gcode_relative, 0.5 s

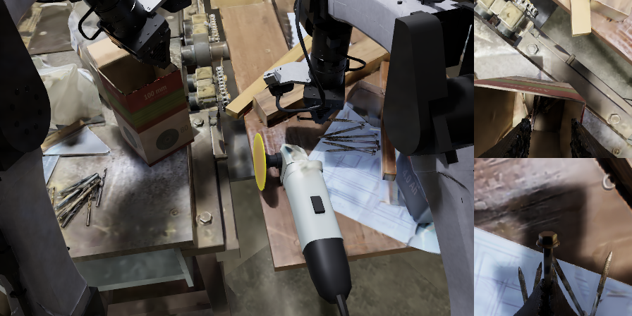R 444 -64 57, -2 0 -100, 100 -7 -2, 4. L 435 213 189, 33 -20 -92, -61 -79 -4, 31. Camera -83 0 567, 63 12 -77, 11 -99 -6

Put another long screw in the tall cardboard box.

T1 G91 G1 X0.5 Y14.6 Z20.2 A4.9 B2.2 C-30.3 S0.0
T2 G91 G1 X-8.5 Y-39.1 Z9.5 A-8.9 B-11.3 C2.8 S30.9
